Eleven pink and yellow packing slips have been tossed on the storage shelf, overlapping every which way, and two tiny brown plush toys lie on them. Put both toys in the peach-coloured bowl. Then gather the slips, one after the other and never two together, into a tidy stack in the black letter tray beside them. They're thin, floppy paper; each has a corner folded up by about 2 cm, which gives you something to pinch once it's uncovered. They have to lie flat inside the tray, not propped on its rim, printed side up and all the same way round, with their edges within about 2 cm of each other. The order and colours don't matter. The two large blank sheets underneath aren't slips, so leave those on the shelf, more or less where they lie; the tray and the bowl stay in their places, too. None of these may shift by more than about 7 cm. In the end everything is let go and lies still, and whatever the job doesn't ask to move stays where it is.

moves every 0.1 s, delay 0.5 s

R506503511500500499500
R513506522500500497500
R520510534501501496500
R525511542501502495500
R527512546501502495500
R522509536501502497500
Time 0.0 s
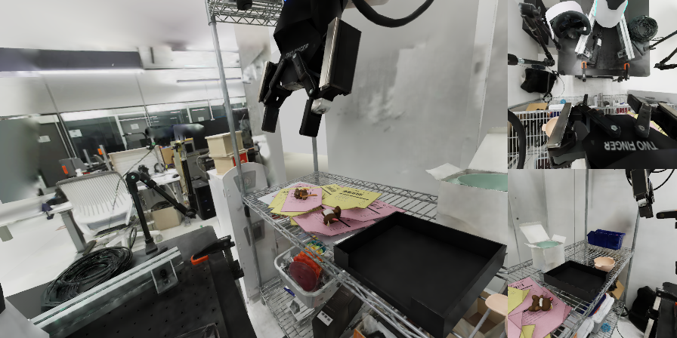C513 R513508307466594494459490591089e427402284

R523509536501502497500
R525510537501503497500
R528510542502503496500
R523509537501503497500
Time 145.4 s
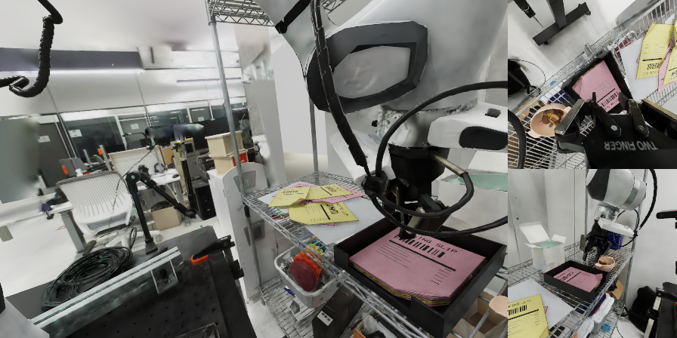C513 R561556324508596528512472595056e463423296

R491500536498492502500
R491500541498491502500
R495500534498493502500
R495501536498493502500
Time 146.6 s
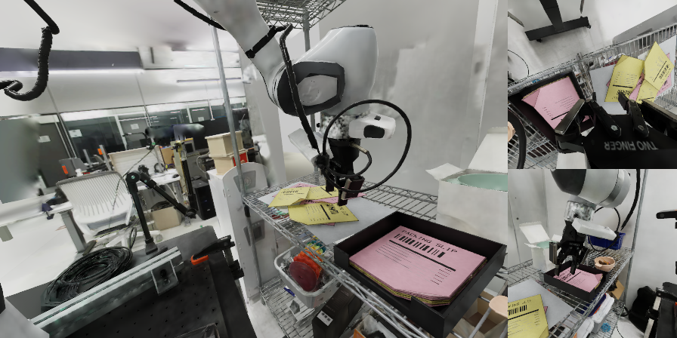C513 R548555358499596528486472595055e460423305

R499511539497492501500
R498511543497491502500
R500511536497493502500
R500512538497494501500
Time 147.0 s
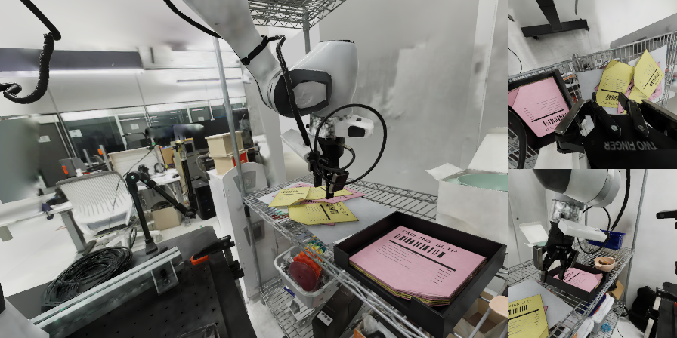C513 R544555371495596528477472593055e460425310

R500513539497495501500
R498514544497495501500
R500513537497496501500
R500518537497498501500
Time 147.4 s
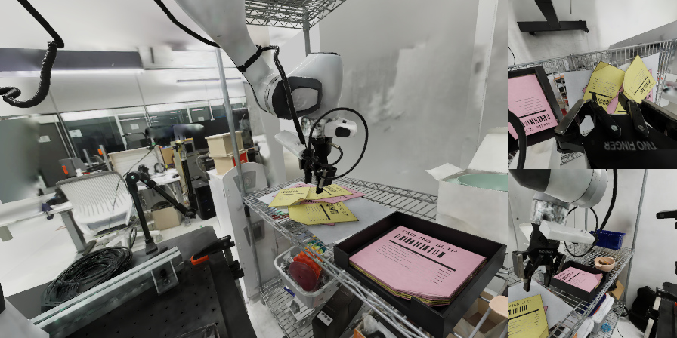C513 R541556381492596527470472591055e460428313

R500524536497500501500
R500527536497501501500
R501535529497501501500
R504539521497501500500
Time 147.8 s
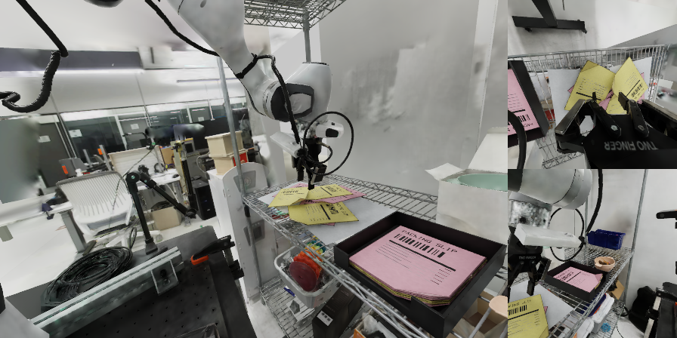C513 R538557393491596527464471589055e461432318

R507540514497501500500
R510533508497501499500
R511529508497502499500
R511525508498502498500
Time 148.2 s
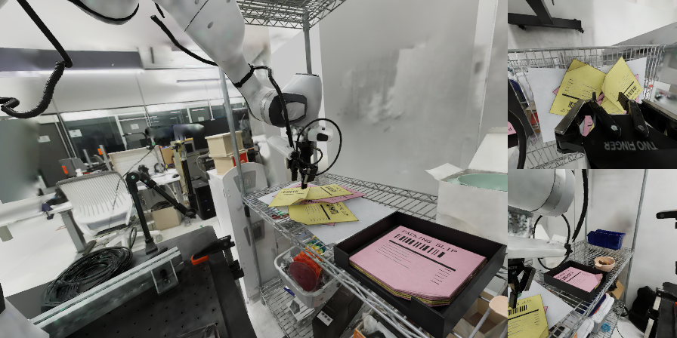C513 R534562403489596527464471589055e462438323

R510523508498502498500
R508522507
R508521506
R508519506
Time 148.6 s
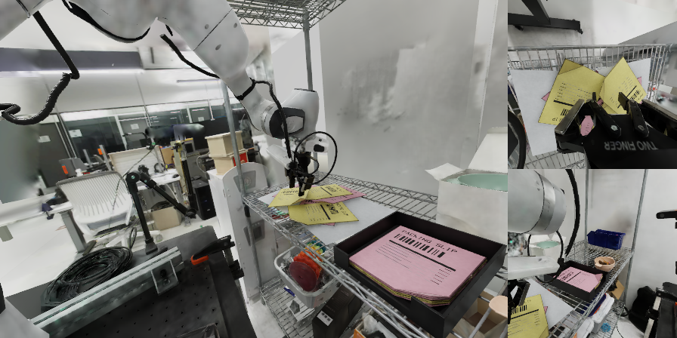C513 R534570405488596526464471589055e464443326

R508518506
R508518506
R508517505
R508515505
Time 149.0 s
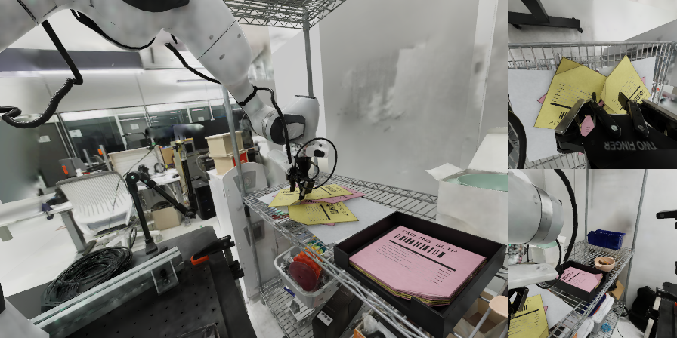C513 R534573406488596526464472589055e464445327

R508513504
R508511504
R508511503
R507510503
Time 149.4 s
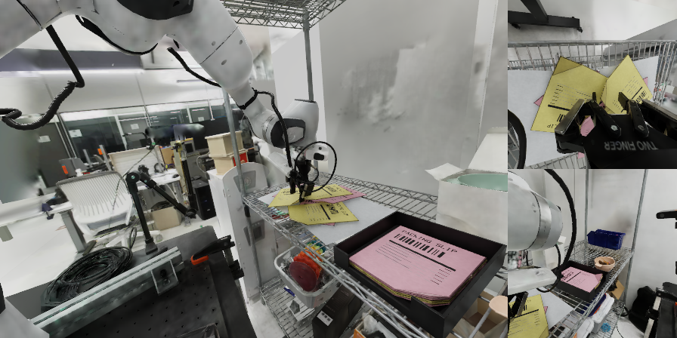C513 R534575407488596526464472589055e465447327

R506510502
R505508502
R503504501
R502501500
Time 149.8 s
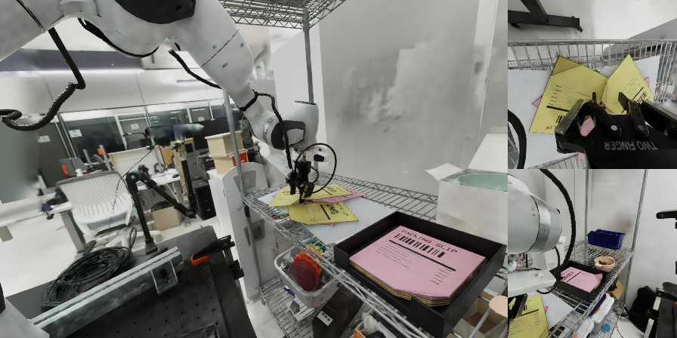C513 R534576407489596526464472589055e465449328

R501498499
R500497499
R499498498
R499499498
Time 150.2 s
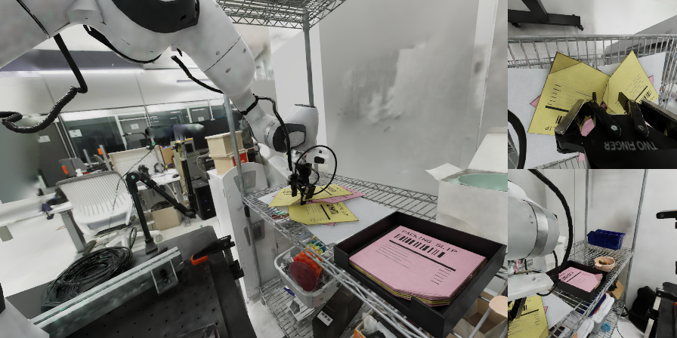C513 R535579408490596525465473590055e466451329

R498499497
R498499497
R498499498
R498499498
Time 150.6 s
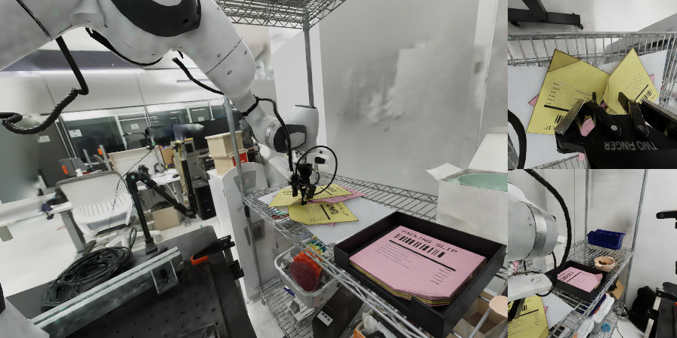C513 R536579409490596525465473590055e466451329

R497499498
R498499498
R498499498
R498499498
R498499498
R498499498
R498498499
R498498499
R499498500
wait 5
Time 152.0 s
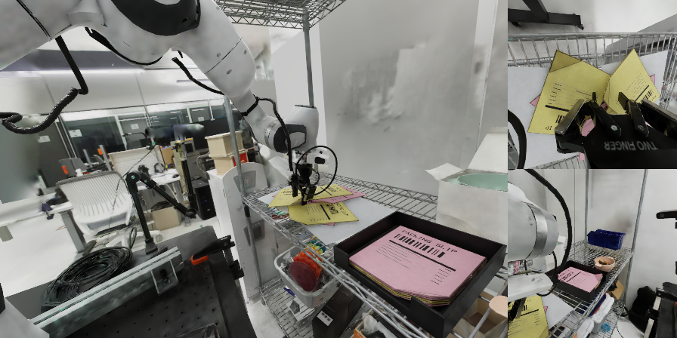C513 R536579408490596524465474590055e466451329

R500500500500499500460
R500500500500499500460
R500500500500499500460
R500499500500500500460
R501499500500500500465
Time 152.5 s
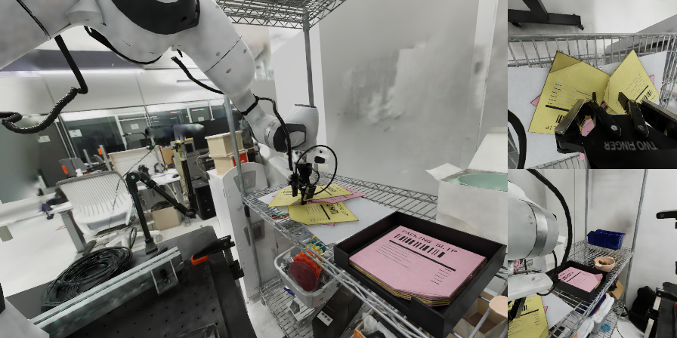C513 R536578408490596524465474590055e466451329

R501499500500500500475
R501499500500500500484
R501500500500500500493
hold
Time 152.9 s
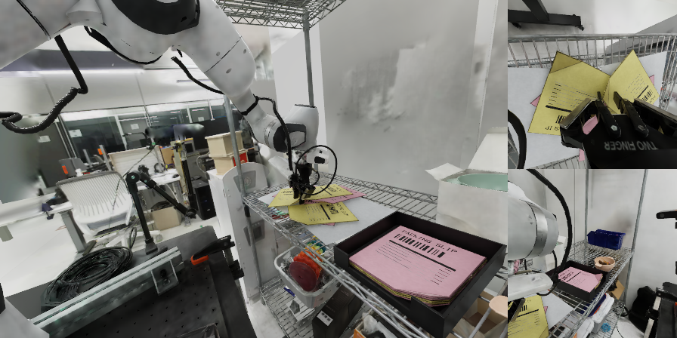C513 R535579408490596524465474590020e466451329

hold
R500489502
R500477503500502500497
R501456505500504500497
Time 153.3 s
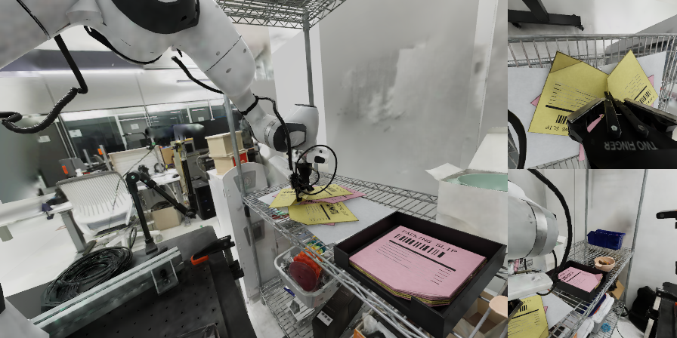C513 R535578408490596524465474590002e466451329

R501440505500506500497
R502428503500507500497
R503423499499508500497
R507423494499510500497
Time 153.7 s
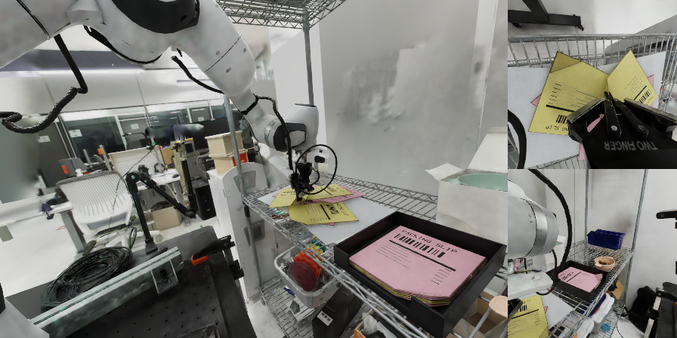C513 R536575408490596524465473590002e465448328

R510426491499513500497
R514430488499516501497
R517433487499518501497
R520439486499518501497
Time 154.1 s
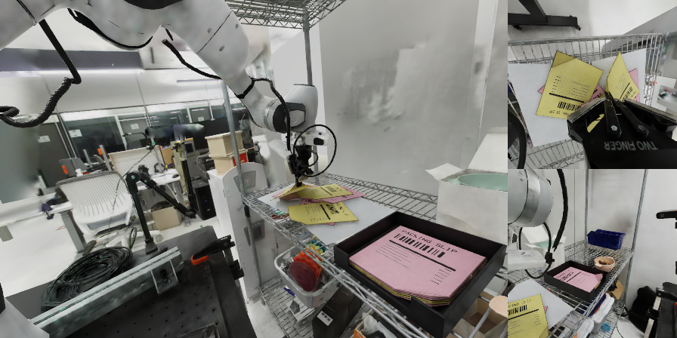C513 R538558411491596526469473591002e462441326

R522443488499517500497
R522452491499515500497
R521460493500513500497
R515476498500509500497
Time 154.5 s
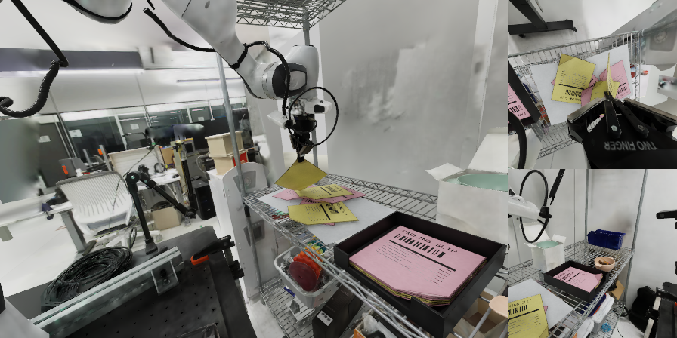C513 R542535408494596526481473594002e457431322

R510490502500506500497
R506499504500503500497
R504503505
R504503505
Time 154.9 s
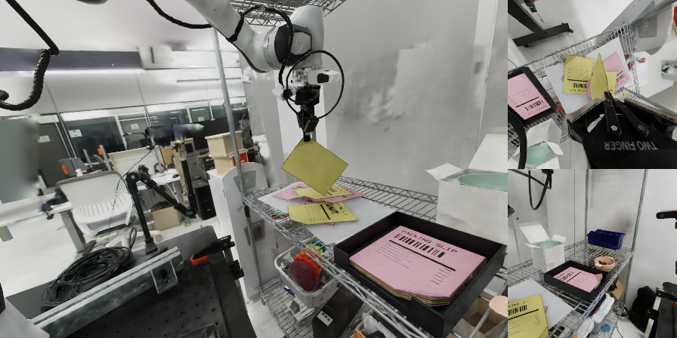C513 R548518403498596527496473596002e455426318

R504503505
R504503506
R503503506
R503502505
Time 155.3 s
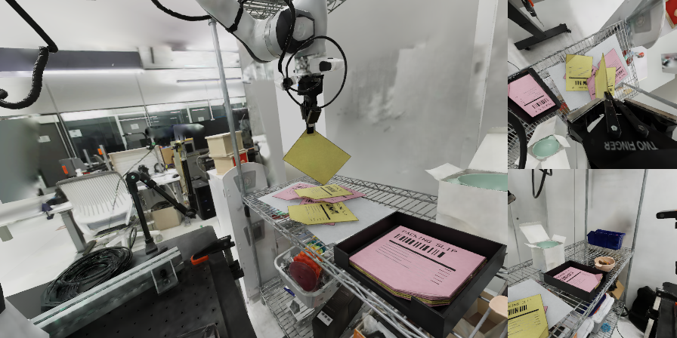C513 R550514402499596527499473596002e454425317

R502501504
R501500502
hold
hold
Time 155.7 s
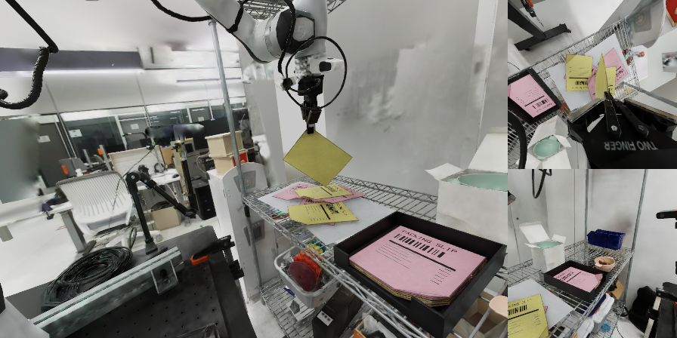C513 R550515403499596526500474596002e455426318

hold
hold
hold
R505500485500503500497
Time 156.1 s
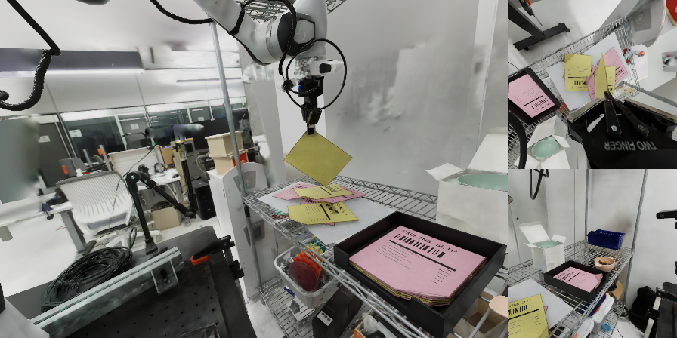C513 R551515404500596527500473596002e455427318

R511500471500506501497
R511500471500506501497
R512500463500508501497
R510500459500509501497
R509499454501510502497
R504498464501508501497
R504497463502508501497
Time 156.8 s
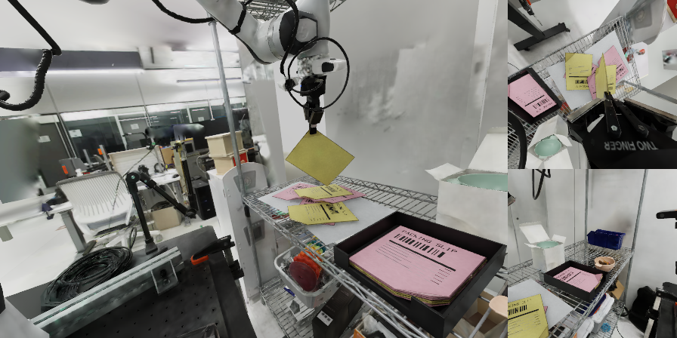C513 R554515400500596526504474596002e456427317

R504498462502509501497
R507499458503510501497
R504499467503508501497
R505499465503509501497
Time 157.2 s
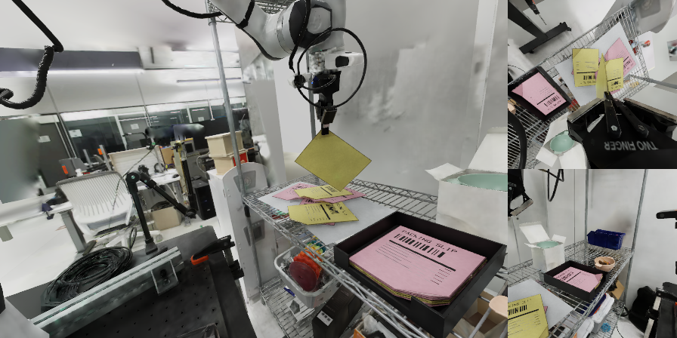C513 R560516388501597525512475596002e457426314

R505500464504510501497
R507500459504511501497
R504500467504509500497
R504500465503507500497
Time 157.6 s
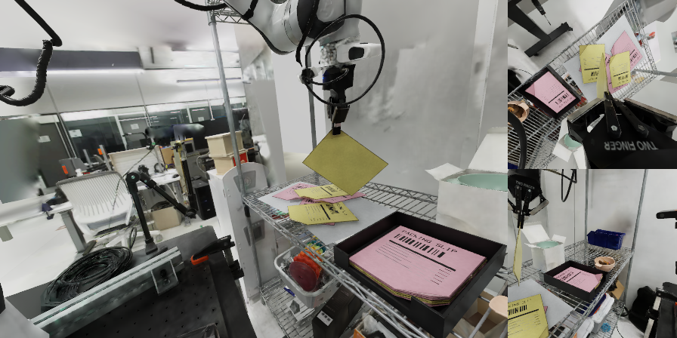C513 R564517376502597524520476595002e458424310

R504501464503505500497
R506502459503504500497
R503501468504502499497
R502504466504500499497
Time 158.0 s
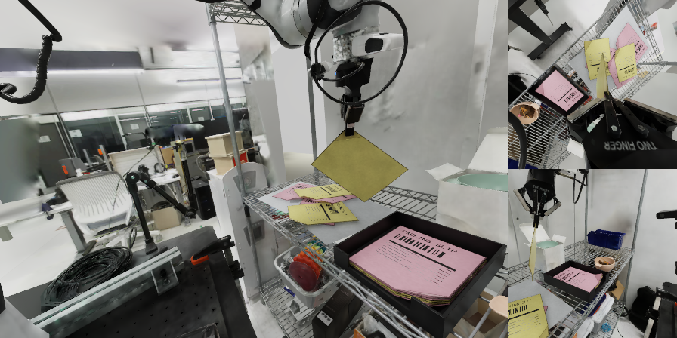C513 R568517366503597524528476593002e458423308

R501506464504499499498
R502509459503499499497
R501507468503499499497
R497512469503499498498
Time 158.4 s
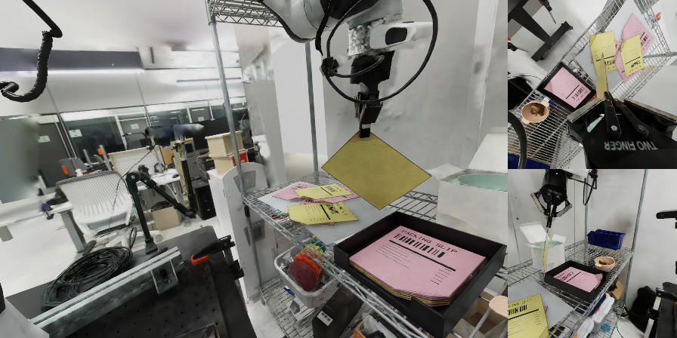C513 R571519356503597524533477591002e459422304

R494518470503499498497
R491524466503499498497
R491518473503500498497
R490520472503500498497
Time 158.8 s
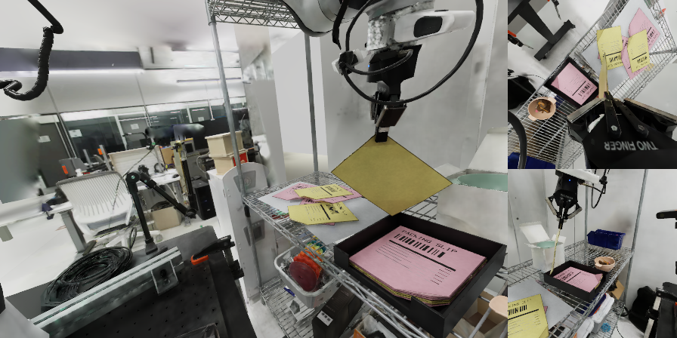C513 R574521344502597524533477591002e460422301

R489522471503500498497
R487527468503499498498
R488520474503499498497
R488523474503499498497
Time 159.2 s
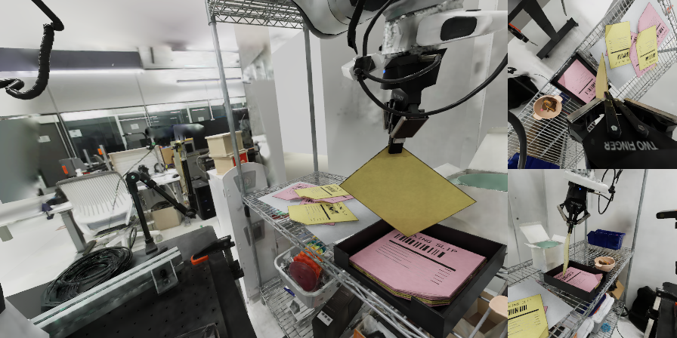C513 R573528335502597524533477591002e461422299

R487526475503500497497
R486532473503500497497
R488526479503500497497
R489529479502500498497
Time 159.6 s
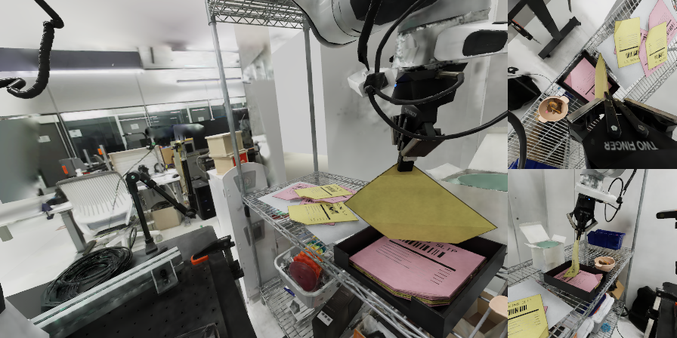C513 R571536326502597524533477591002e462422297

R491532481502499498497
R491538479502499497497
R493530484502500497497
R493533484502500497497
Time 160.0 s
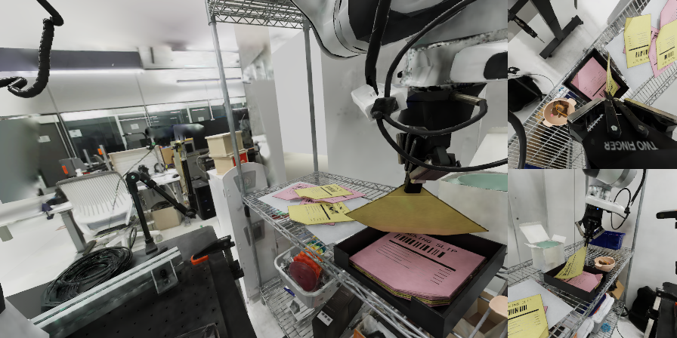C513 R568544319502597525533476591002e463423295

R494535485502500497497
R495533486502500497497
R495534487
R496531489
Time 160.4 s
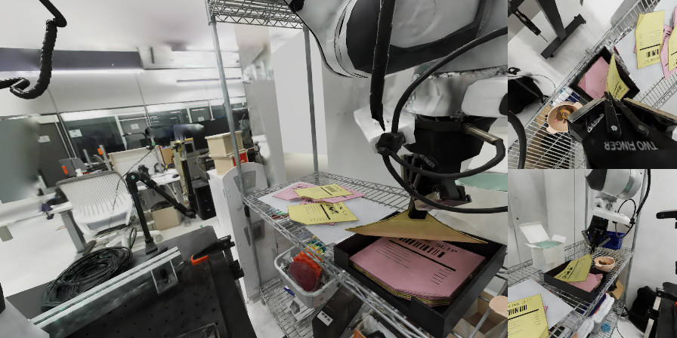C513 R566553315502597525533476591002e465424294

R497526491
R498520493
R499516494
R500513495
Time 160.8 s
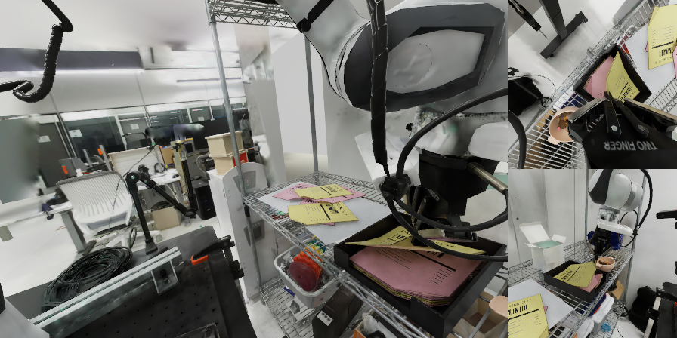C513 R565562311502597525533475591002e469428294

R501511495
R501511495
R502510495
R502510495
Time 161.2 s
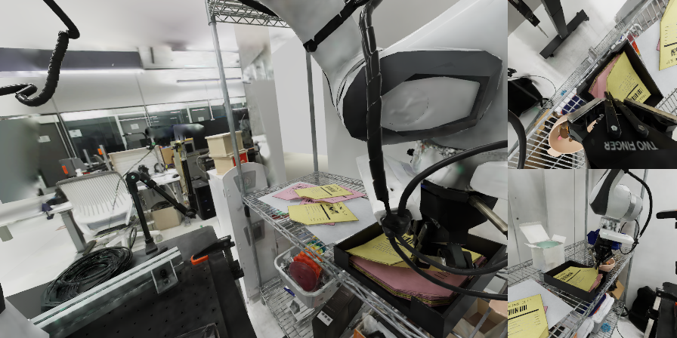C513 R564570310502597526533475591002e472431293

R503510495
R503507496
R504505496
R504502496
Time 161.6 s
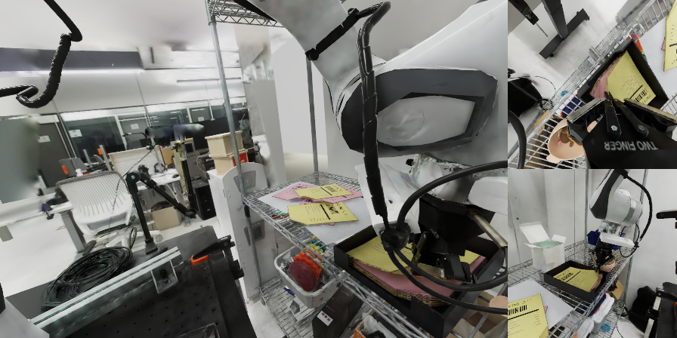C513 R563573309502597526533475591002e473433293

R504501496
R504501496
R504501496
R502501497
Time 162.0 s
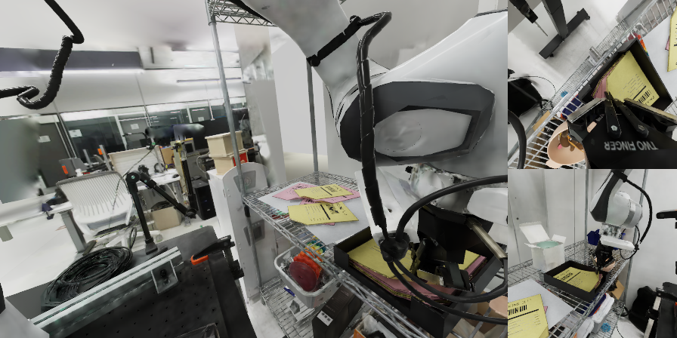C513 R563575309502597526533475591002e474434293

R501501498
hold
hold
hold
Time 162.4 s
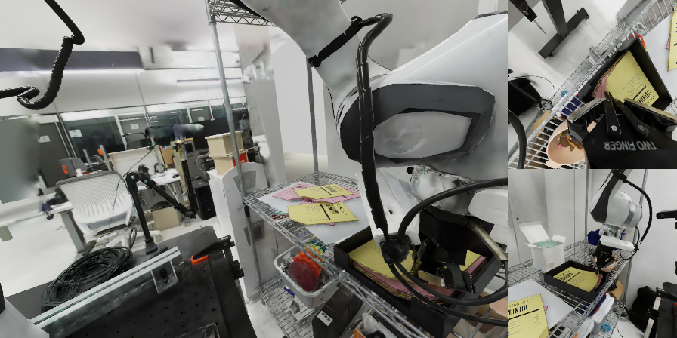C513 R564575309503596526533474591002e474434293

R498500500
R498500499
R498500499
R498500499
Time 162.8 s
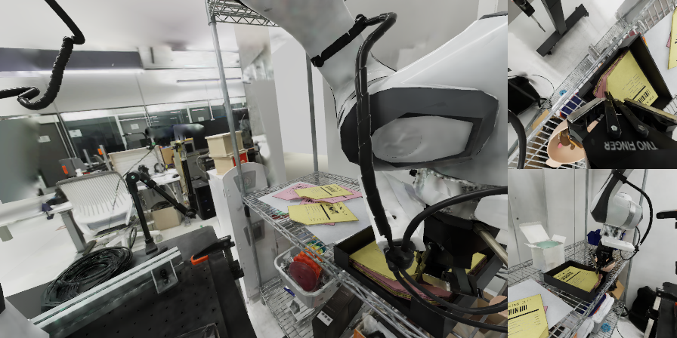C513 R564575308504596527532473591002e474434293

R498499499
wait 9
R499499500500500500540
R499499500500500500540
R499499500500500500540
R500499500500500500532
R500500500500500500523
R500500500500500500514
R500500500500500500505
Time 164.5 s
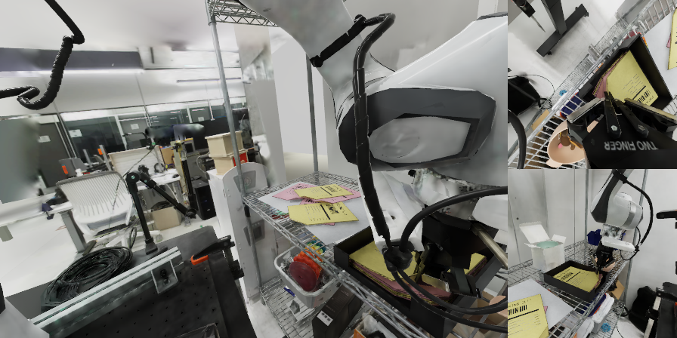C513 R564575308504596527532473591013e474434293

hold
R500483500
R500466500
R498451512500503500500
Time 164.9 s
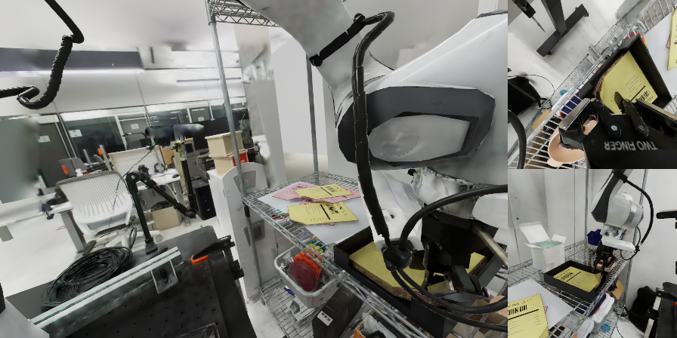C513 R564575308504596527533473591045e474434293

R492443524499505501500
R486456537499506502511
R482472545498506503511
R481488547498506503510
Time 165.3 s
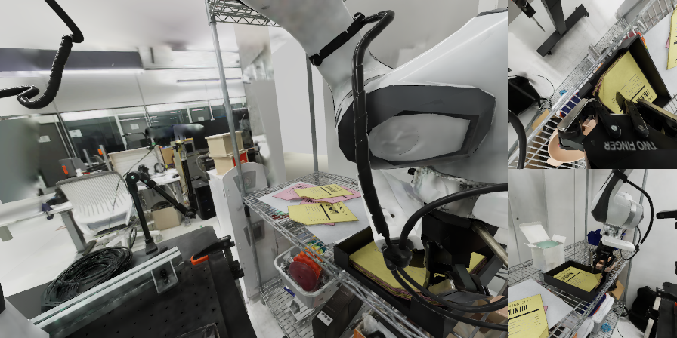C513 R564573308506596527532473591045e472432293

R485498534497505503500
R489502532496506502500
R492502533496507501500
R492501538497507500500
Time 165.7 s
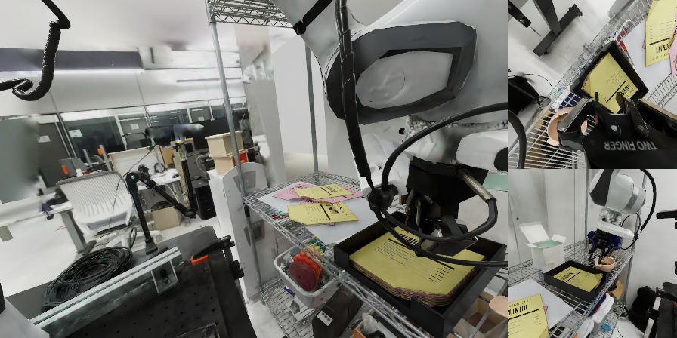C513 R563557319508595529536470588055e466425295

R494500533497506500500
R494500534497506500500
R494500536497506500500
R494501540497506500500
